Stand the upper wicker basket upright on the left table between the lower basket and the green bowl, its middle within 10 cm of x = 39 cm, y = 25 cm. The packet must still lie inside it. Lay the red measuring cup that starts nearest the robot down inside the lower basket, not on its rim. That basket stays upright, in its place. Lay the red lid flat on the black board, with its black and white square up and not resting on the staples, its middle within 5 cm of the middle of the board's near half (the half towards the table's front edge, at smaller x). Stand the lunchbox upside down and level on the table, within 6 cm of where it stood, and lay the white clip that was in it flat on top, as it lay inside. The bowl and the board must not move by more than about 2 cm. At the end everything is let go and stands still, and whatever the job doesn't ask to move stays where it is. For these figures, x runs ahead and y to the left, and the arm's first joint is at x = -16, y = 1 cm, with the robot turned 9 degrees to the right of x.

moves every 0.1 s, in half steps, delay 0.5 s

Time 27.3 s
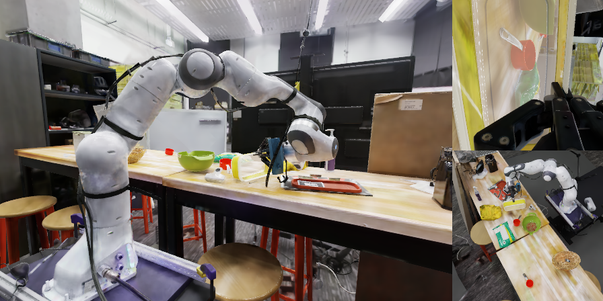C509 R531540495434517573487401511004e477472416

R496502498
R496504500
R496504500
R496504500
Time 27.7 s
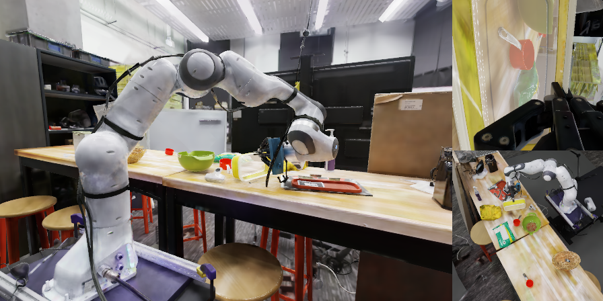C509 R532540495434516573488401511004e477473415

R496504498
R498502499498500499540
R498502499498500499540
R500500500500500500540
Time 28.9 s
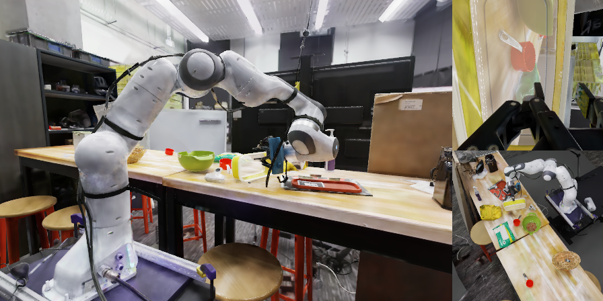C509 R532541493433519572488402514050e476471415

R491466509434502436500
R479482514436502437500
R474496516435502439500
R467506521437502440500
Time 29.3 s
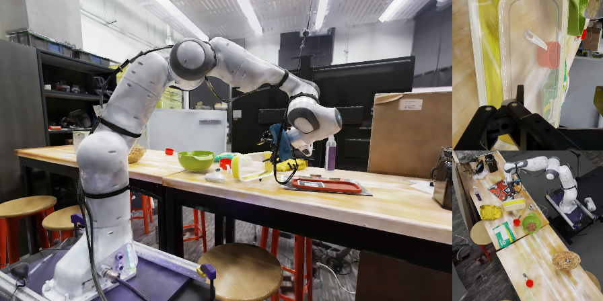C509 R537537488442553562465415540084e467464415

R465510524437502440500
R466510525446502444500
R470510523453500451500
R479510514467500465500
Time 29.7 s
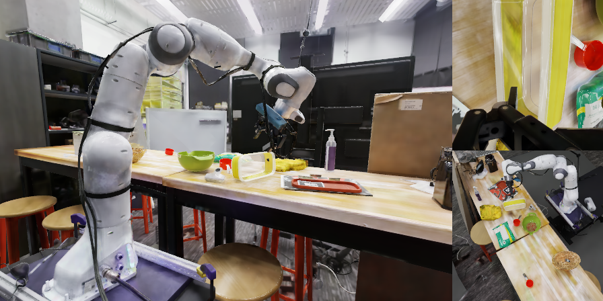C509 R537532490463584539443446562089e454455416

R487508507475500474500
R496508498485502485500
R503506495493502492500
R503504495
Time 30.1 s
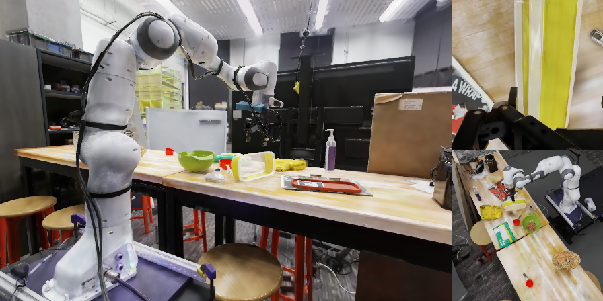C509 R531532496495600504433494574089e442450417

R503504495
R502504496
R502504496
R499504497
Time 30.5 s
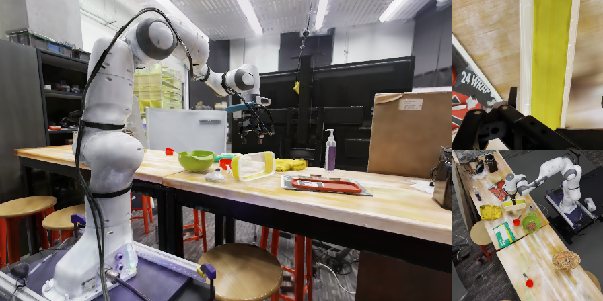C509 R529533497505600493433508574089e439450418

R499504497
hold
hold
hold
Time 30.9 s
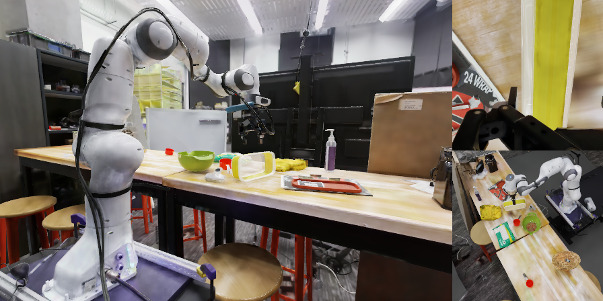C509 R530533497506600493433510574089e439450418

hold
hold
hold
hold
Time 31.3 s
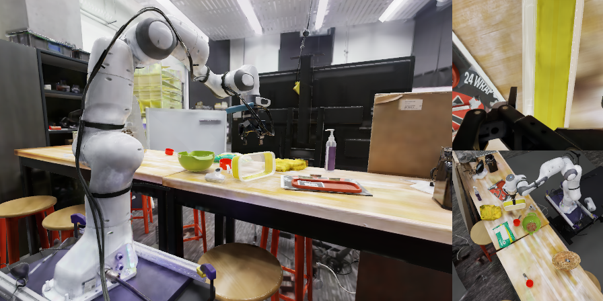C509 R530533496506600493433510574089e439450418

hold
R505518496
R509538491500498500500
R510564489
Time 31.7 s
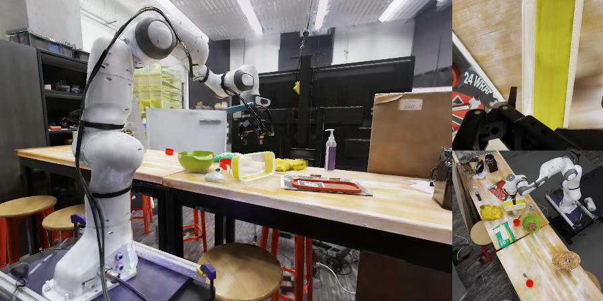C509 R529533496506600493433510574089e439450418

R512582490
R510576494
R511566497
R511542501
R511522501
R510510503
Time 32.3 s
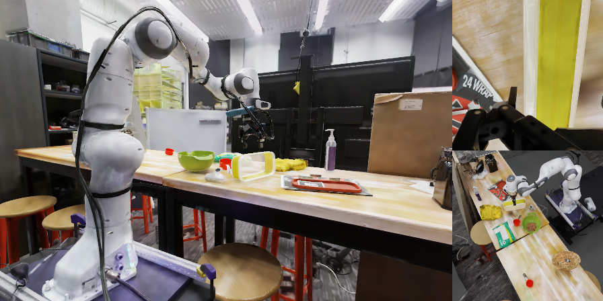C509 R530540495507600493434510574089e439450418

R510506503
R510504503
R510504503
R508504502
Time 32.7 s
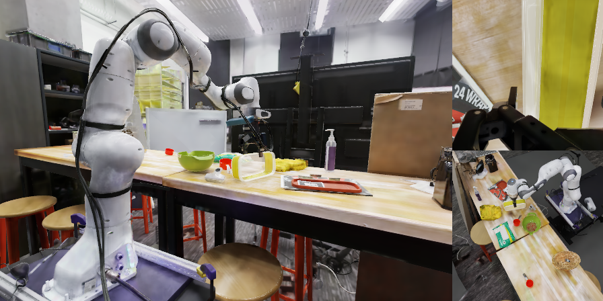C509 R530547494507600493434510574089e440450419

R508504502
R507504504
R507502504
R504498505
R502496505
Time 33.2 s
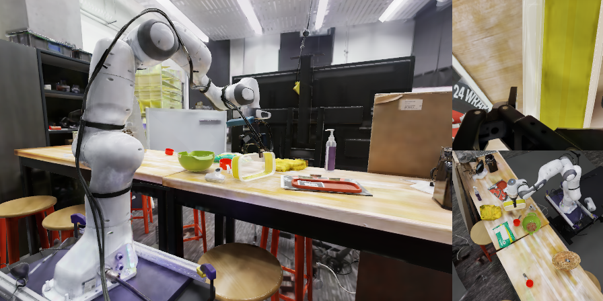C509 R530548494507600493433510574089e440450419

R500498504
R496498503
R495500502
R495500502
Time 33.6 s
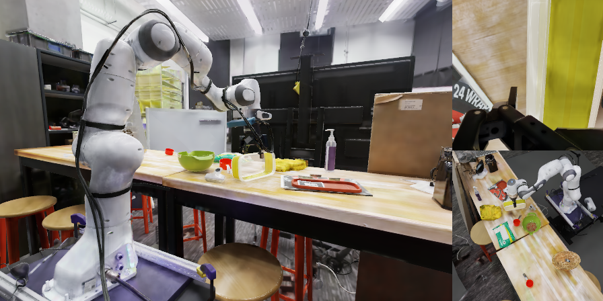C509 R531548494507599493433510573089e441451420

R496500500
R496500500
hold
hold
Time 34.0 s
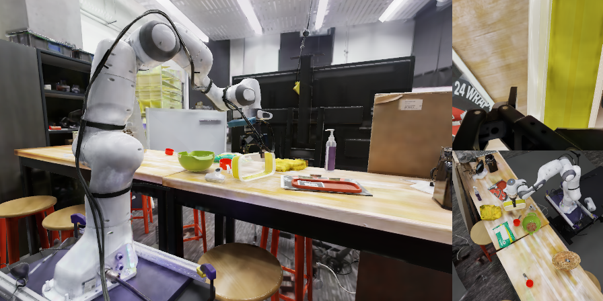C509 R532548494507599493432510573089e441451420

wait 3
R498500499499500502460
R498500499499500502460
R499498497499500502460
R501498498500500500460
R501486498509498509460
R502474496517498516460
R505468496533500528460
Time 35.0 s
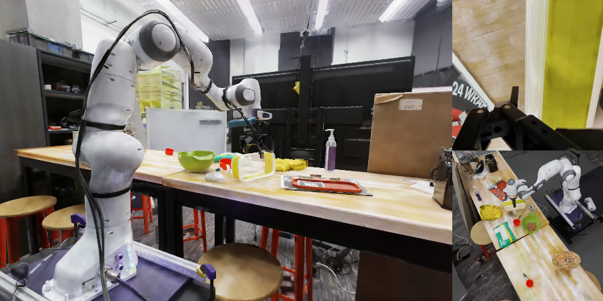C509 R531548495506600493433510573076e441451420

R505466494543500538490
R506472492549500544490
R509476491553500546490
R509488496553502546490
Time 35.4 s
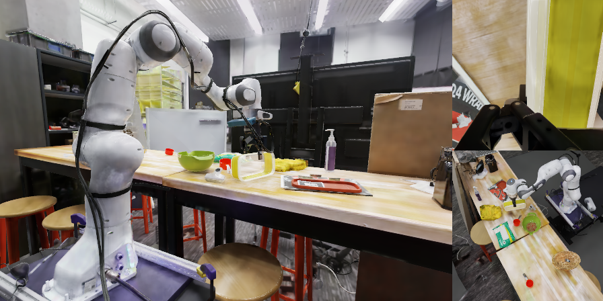C509 R531548495502600496432504573071e442451420

R510498498555502547490
R511508501553500546490
R511514501552500547490
R512522502552500547490
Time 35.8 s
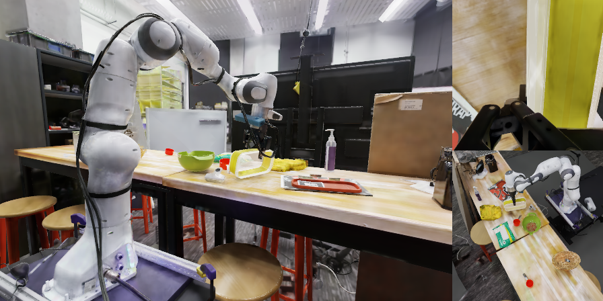C509 R530543494480596521436471571071e445452417

R512528502554500548490
R512538504548500546490
R508546506546500542490
R507542508534500534490
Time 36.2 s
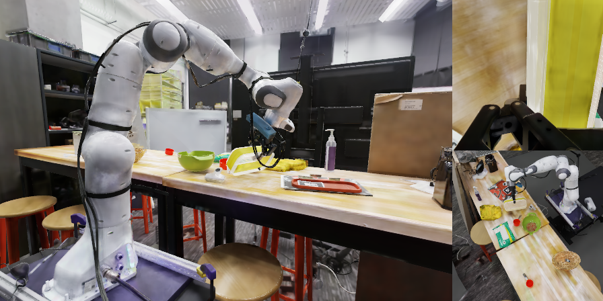C509 R530543494457577547448436557071e454455416

R504534509525500526490
R503518506512500515490
R503506504503500506490
hold
